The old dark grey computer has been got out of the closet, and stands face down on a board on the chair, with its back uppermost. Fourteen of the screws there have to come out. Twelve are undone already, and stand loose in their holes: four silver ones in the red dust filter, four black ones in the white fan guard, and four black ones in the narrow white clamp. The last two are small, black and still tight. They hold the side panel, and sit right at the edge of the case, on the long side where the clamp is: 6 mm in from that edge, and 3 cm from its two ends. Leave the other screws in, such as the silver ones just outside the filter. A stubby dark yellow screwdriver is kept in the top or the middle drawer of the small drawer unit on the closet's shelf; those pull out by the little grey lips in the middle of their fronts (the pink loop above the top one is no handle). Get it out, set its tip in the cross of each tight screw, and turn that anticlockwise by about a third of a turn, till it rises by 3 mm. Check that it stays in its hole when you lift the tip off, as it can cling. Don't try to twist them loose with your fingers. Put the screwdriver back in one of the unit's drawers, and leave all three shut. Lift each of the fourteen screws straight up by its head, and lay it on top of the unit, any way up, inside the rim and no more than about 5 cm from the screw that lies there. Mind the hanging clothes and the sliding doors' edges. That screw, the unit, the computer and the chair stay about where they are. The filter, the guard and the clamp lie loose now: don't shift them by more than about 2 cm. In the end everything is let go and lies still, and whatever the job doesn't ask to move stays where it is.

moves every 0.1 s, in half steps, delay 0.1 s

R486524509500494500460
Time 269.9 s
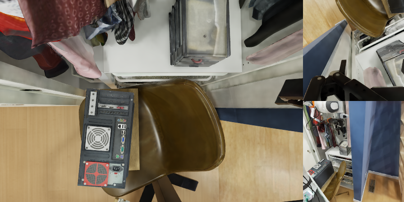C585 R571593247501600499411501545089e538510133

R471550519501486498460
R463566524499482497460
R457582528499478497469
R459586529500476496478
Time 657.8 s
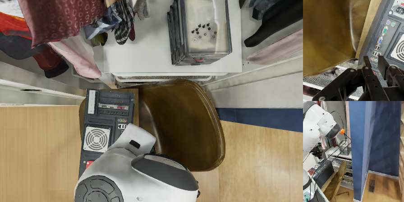C585 R500664217513599500405513472021e586539175

R437550457495484509500
R444542468496486509500
R443544465496484509500
R441548464496484509500
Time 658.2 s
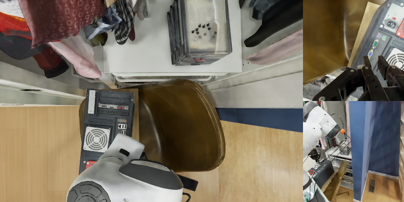C585 R496670209513599495407511466021e583542181

R438556455495482509500
R443546465496486509500
R440548460496484509500
R439552457494484510500
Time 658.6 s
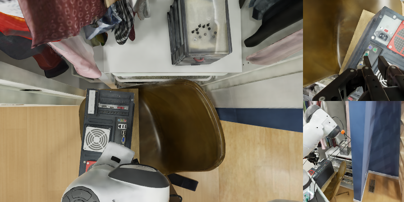C585 R491677201513599492409509460021e579545187

R438560450494482510500
R443550459495486509500
R442552456495486509500
R440556456494484510500
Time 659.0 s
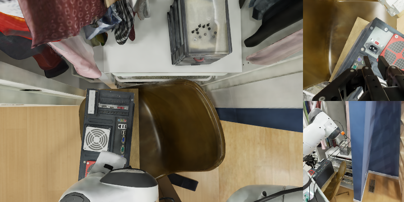C585 R488685192513598488411506454021e575550194

R438564450492482510500
R442556461494486510500
R443554459495488509500
R445552460498492510500
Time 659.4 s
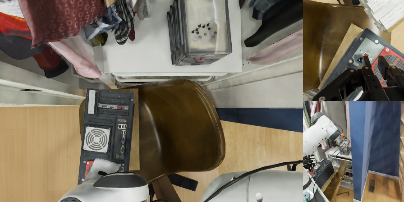C585 R484692184514598484414504449021e571556200

R449550459499492508500
R452546462499494508500
R455540468499494508500
R459538484501494509500
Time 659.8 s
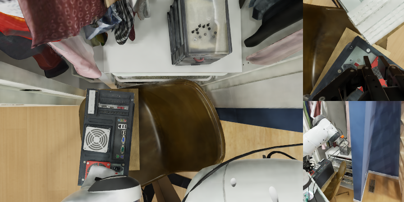C585 R482697178514598483415503448021e568561203

R463536496501494509500
R465536502501496509500
R466534504501496509500
R467534502501496509500
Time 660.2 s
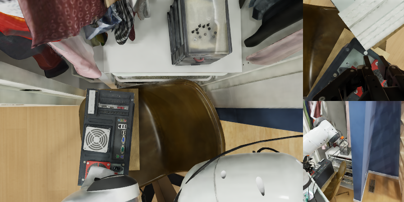C585 R482700178513598483415502448021e566564205

R466534500502496507500
R467532496502494507500
R465526495502494507500
R465522495502494507500
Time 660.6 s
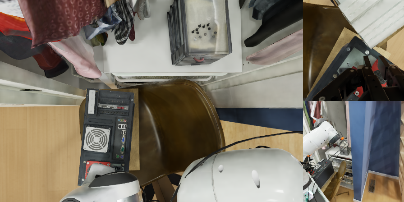C585 R482702179513598483415502448021e566566206

R467518496502496507500
R469516497503496508500
R470516495503494508500
R470516495502494507500
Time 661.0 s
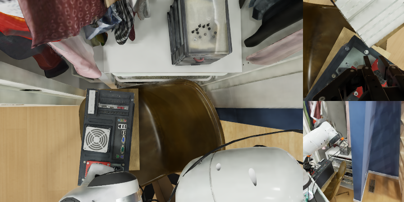C585 R481703179513598483415502448021e565567207

R475514493500496506500
R480510497
R489506500
hold
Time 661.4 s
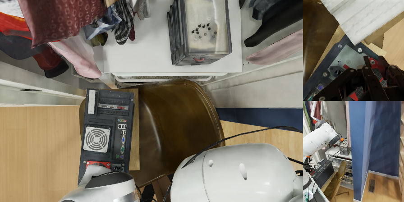C585 R477705178510598483416500446021e564569208

hold
R504496501
R504496500
R504496500
R504496500
R504496500
R504496500
R504496500
R504496500
R504496500
R504496500
R503496499
